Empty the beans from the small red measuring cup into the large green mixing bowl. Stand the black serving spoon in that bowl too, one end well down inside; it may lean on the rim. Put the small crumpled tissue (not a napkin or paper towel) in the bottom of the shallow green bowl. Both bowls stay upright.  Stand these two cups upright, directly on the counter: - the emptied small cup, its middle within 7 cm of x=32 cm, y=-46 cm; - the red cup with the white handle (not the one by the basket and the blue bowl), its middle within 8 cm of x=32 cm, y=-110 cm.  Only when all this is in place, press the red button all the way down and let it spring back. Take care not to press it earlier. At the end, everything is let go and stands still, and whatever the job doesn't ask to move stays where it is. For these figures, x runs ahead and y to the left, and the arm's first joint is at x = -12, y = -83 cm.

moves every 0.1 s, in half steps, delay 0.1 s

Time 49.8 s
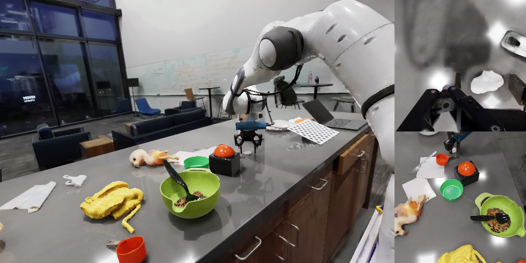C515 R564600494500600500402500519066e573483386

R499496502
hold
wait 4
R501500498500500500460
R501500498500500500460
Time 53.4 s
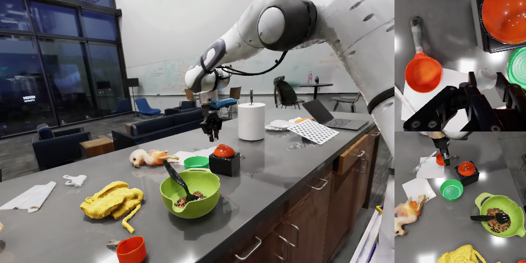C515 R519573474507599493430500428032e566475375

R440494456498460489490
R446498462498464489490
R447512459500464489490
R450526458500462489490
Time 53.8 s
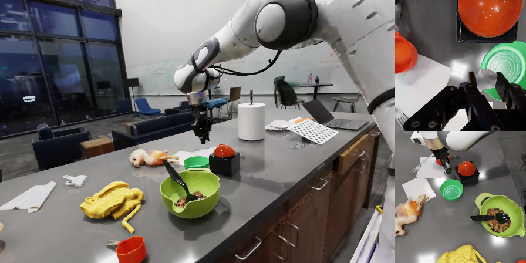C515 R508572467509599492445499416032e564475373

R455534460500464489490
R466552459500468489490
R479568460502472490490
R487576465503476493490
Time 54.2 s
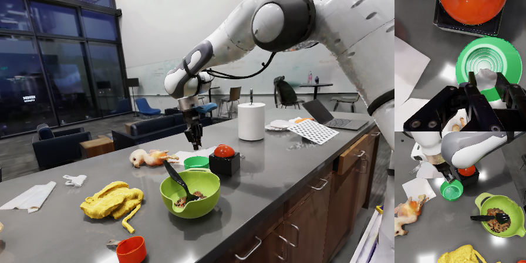C515 R500577459513599491460497409032e560477372

R497562475505480493490
R503556486504486495490
R508548497506492496490
R509544504506494496490
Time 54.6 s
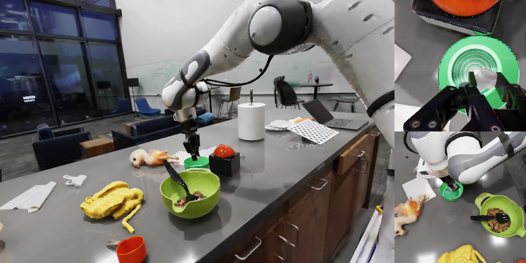C515 R498587454514599491467496406032e558478372

R509542504506496496490
R507538505506496496490
R507532505506496496490
R507526505506496496490
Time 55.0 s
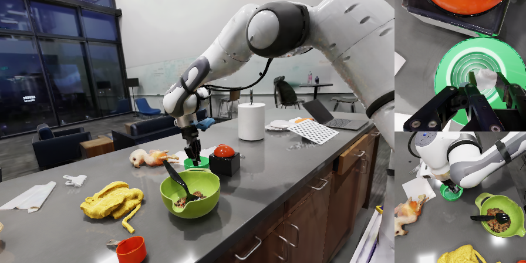C515 R499593454515599491468496405032e558480373

R505524504506496496490
R505522504506496496490
R505524504508496497490
R504518506508496497490
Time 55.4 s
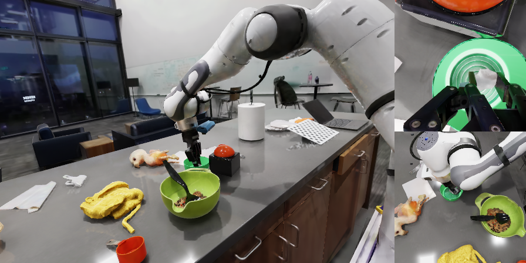C515 R499596454515598491468497405032e557481373

R504512506506496496490
R504508506506498496490
R504504506505498498490
R504504506505498498490
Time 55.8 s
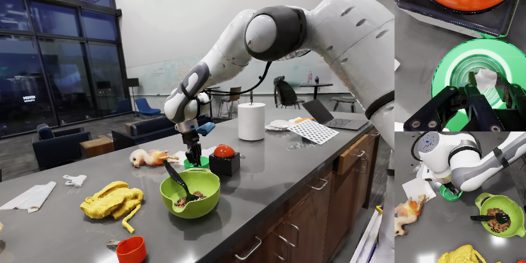C515 R499597454515599492468497405032e557481373

R504504506505498498490
R503504503505498498490
hold
hold
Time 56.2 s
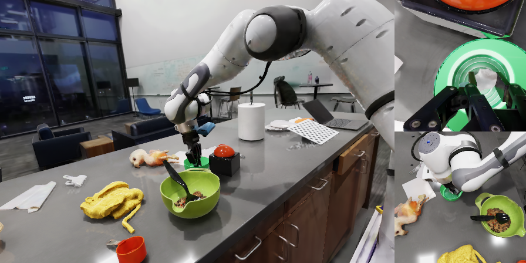C515 R500598455516599494470499405032e557481373

hold
hold
hold
hold
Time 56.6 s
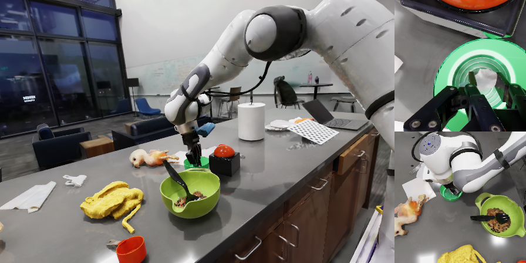C515 R500598455516599494470499405032e557481373

hold
hold
hold
hold
R501496498500500500515
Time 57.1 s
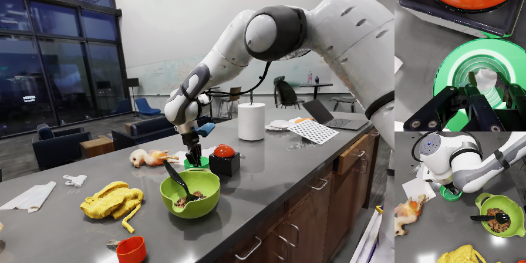C515 R499598455516599494469500405032e557481373

R503496499500500500515
R503496499500500500515
R503496499500500500509
hold
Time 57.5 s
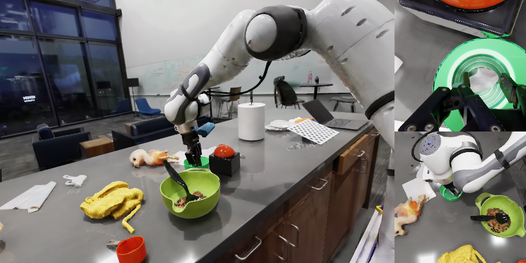C515 R499598455516599494469500405047e557481373

hold
hold
hold
hold
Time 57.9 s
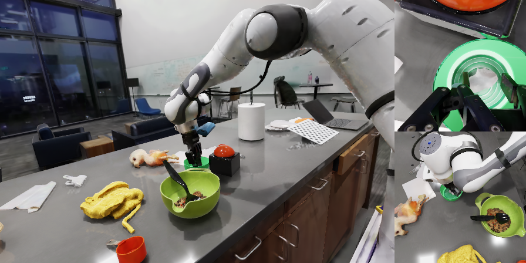C515 R500598454516599494469500405047e557480373

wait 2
R493454508
R485406511
R504386536500504500500
R526384555501508503500
R550422570500512504500
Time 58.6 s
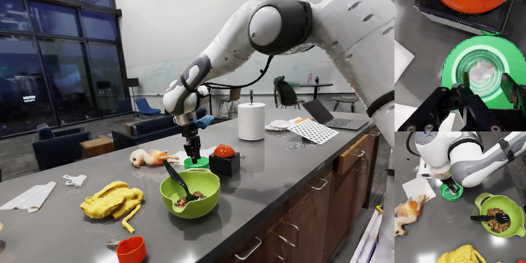C515 R499587457515599496468501405047e559478372

R566462574500514506500
R571492574497514507500
R549506553495510507500
R540508553496508509500
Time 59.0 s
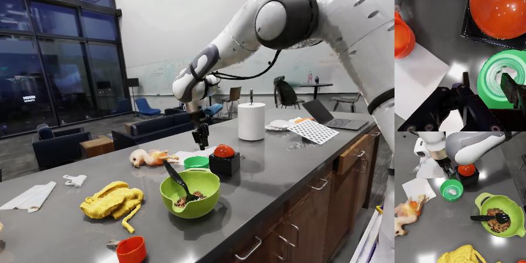C515 R510579467514599498461503408047e563475373

R536506558498508512500
R540506569499510515500
R531508561500508513500
R533508566500508513500
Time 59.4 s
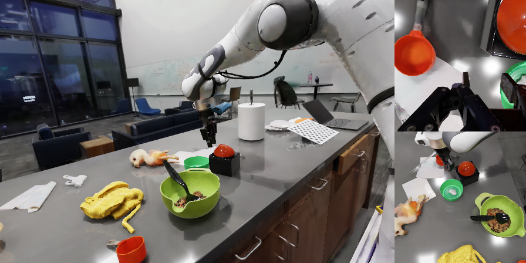C515 R519578474511599498455503411047e567475375

R534510568501508513500
R536510575501510515500
R530512567500508513500
R525512563500506513500
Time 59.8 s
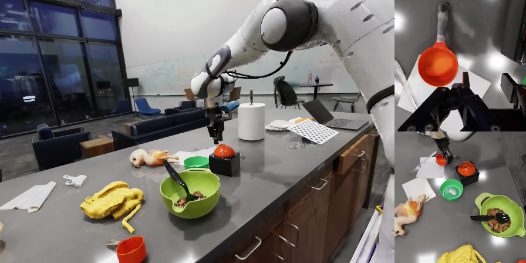C515 R527578482508600499449503414047e570476378

R517514558500504511500
R511514555500502511500
R507514550500502511500
R504514546498502510500
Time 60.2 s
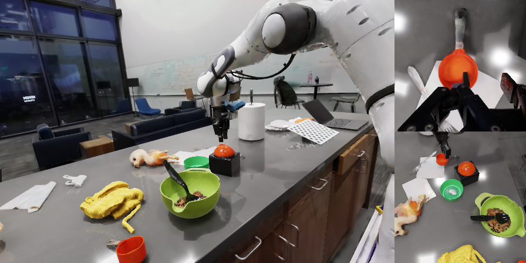C515 R533578488505600499446502416047e572477380

R502512541498500510500
R499512538499500508500
R497512535499500508500
R497512535499500508500
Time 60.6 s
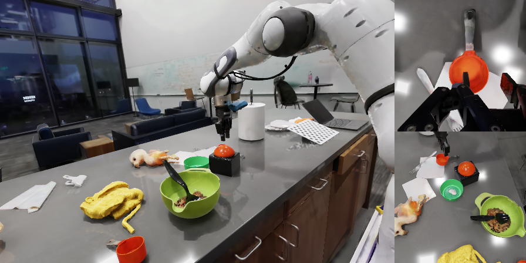C515 R536578491504600500444502417047e573478382

R497512535499500508500
R496512533499498508500
R492514527499498508500
R489514524497496507500
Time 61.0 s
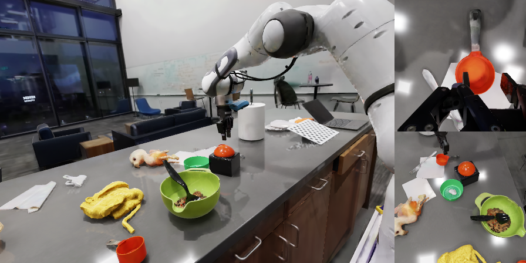C515 R537578493503600500442502418047e573479383

R485514522497496507500
R486512520497496507500
R486512520497496507500
R489510517498498506500
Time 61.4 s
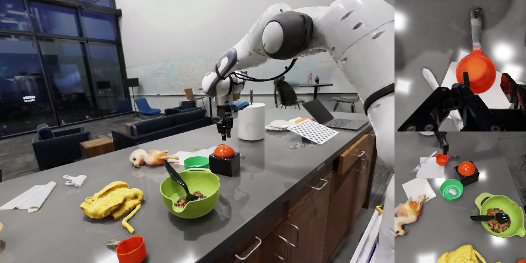C515 R537578494502600500443501418047e573480384

R492504514
R495498509
R496494500
R497492497
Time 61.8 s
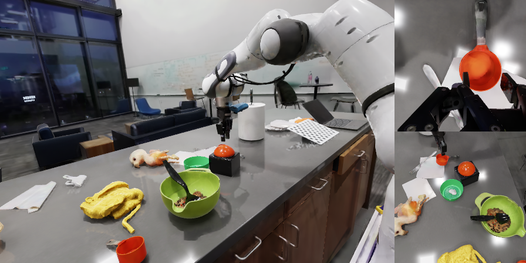C515 R536580496500600500443500418047e573482386

R500494494
R500498494
R502500494
R502500494
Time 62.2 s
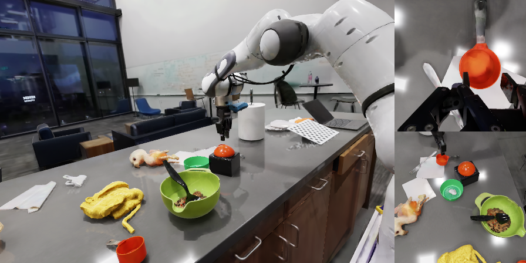C515 R536579496500600499444499417047e572483386

R502500494
R501500496
R501500496
R501500496
R501500496
R501500496
R501500496
R501500496
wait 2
R501496498
R501496498
R498508499502500501540
R498522499502500501540
R497534501502500501538
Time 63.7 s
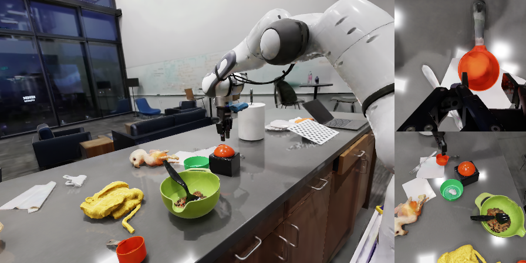C515 R536580495500600499444499417054e573482386

R496542505502500501529
R495548509502500501520
R492550514504500501512
R494554517
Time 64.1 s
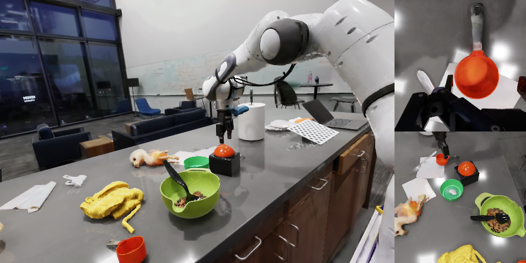C515 R536584494500600498444499417086e572483386

R493556519
R493554519
R493548519
R492542521
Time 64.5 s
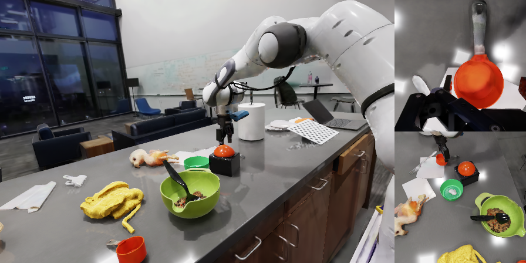C515 R536590494500600498443499418087e572484387

R493532519
R493530519
R491530518
R491532518
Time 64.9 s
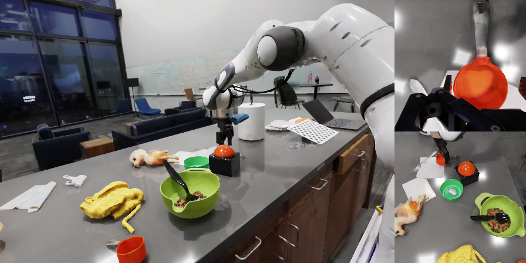C515 R536593494501600498443499418087e571486388

R493534519
R493530519
R493524519
R493520519
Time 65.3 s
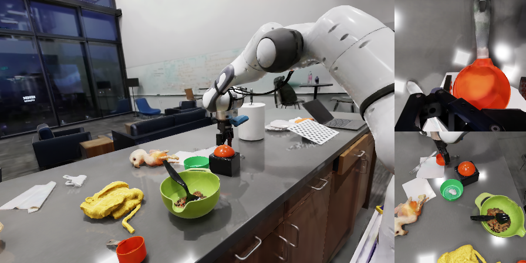C515 R536596494501600498443499418087e571487388

R493516519
R494514517
R495510513
R496504511
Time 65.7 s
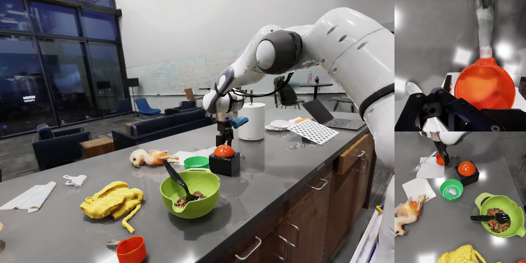C515 R535598495500600499443499418087e571488389

R496500509
R498498506
hold
hold
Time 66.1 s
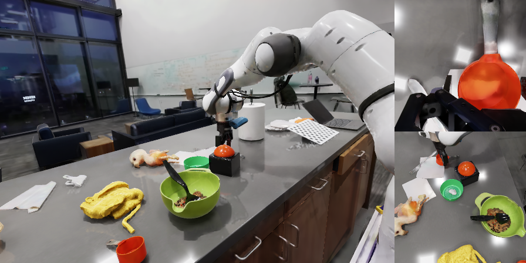C515 R535598497499600500443500418087e570489390

R501498496
R501498496
R501498496
R501498496
R501498496
R501498496
R501498496
R501498496
hold
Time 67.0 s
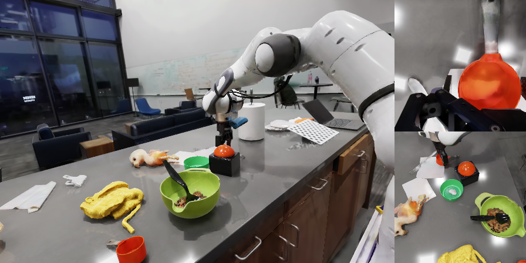C515 R535598497499600500444500417087e570489390

hold
hold
R501500498500500500460
R501500498500500500460
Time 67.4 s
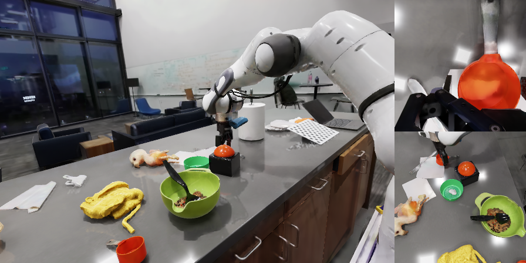C515 R535598497500600500444500417086e570489390

R501500498500500500460
R501500498500500500460
R501500498500500500460
R501500498500500500460
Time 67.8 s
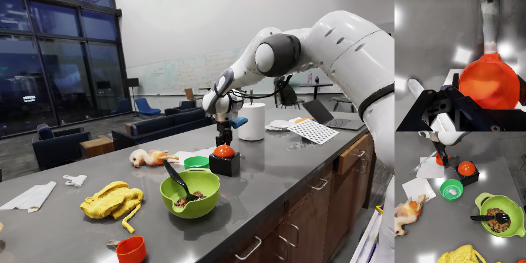C515 R535598497500600500444500417071e571489390

R520470482500500500460
R539438465
R561440446
R578448429
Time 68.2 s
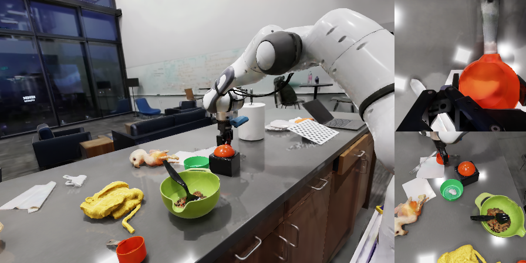C515 R536595496499600500444499417071e572487389

R589468416
R572484429
R571492431
R571494431
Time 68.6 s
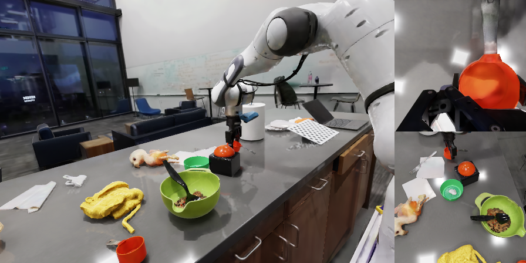C515 R547591488499600498443497418071e576477383

R579494427
R566492439505498498490
R570490439505498498490
R573488436506498496490
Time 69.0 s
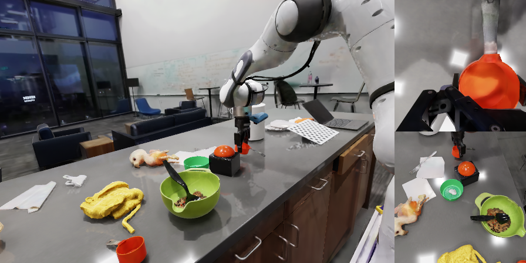C515 R556591479498600497443496418071e580471377

R582488430506498496490
R569490443508498497490
R569488441508498497490
R573488438508498497490
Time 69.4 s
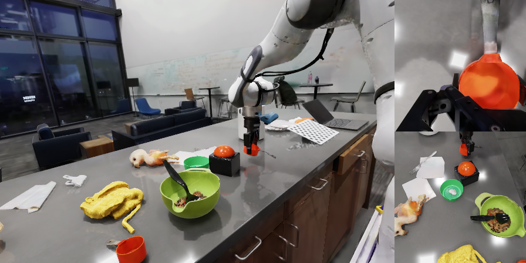C515 R565591472498600496443496418071e584465372

R575488436508498497490
R568488444508498497490
R553502456508498497490
R538514467508498497490
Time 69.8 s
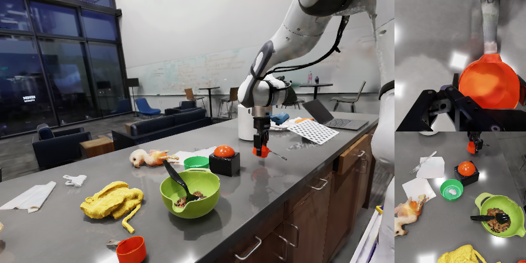C515 R574590464498600497443496418071e588461367

R531524475506498496490
R526526482506496496490
R523522490506496496490
R522518493508498497490
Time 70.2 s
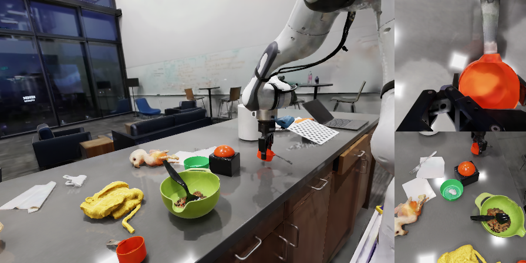C515 R577594460499600497443496418071e589460365

R520518497507498498490
R520518497507498498490
R520518499505498498490
R515516499505500498490
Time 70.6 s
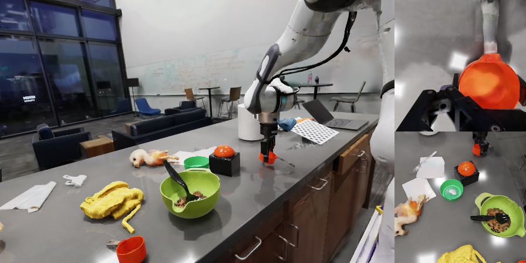C515 R579596458499600497443497418071e590460365

R511512504505500498490
R509510505507500498490
R508508507507500498490
R508508507505500498490
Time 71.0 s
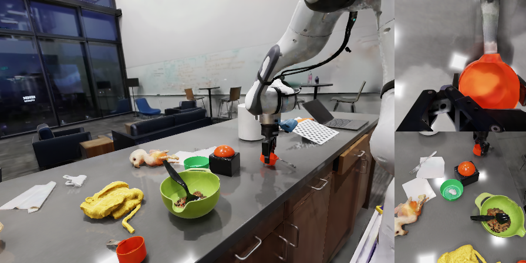C515 R579597458499600497443497418071e590460365

R506506507
R508506507
R506506507
R507506505
